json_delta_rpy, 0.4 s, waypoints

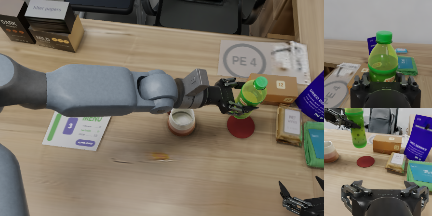R 302 -330 106, 79 21 -57, 25 -97 -2, 103. L 496 -189 182, 26 -88 -41, -96 -26 -6, 60. Camera 115 20 903, 40 5 -91, 12 -99 0

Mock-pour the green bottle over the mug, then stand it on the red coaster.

{"left": {"position": {"x": -9.3, "y": -22.3, "z": -39.5}, "rotation": {"roll": -1.3, "pitch": 3.0, "yaw": 0.2}, "grip": 0.19}}
